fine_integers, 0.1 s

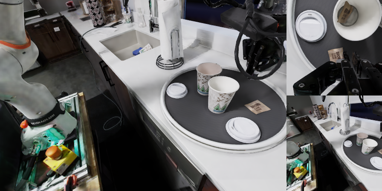R 654 -315 168, 0 1 -100, 34 94 1, 14. Camera 253 -518 447, 21 72 -67, 90 -41 -15
65358,-31472,16764,-5414,-30907,-174,1377

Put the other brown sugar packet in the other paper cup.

69812,-34711,12116,-2897,-31224,-36,5526
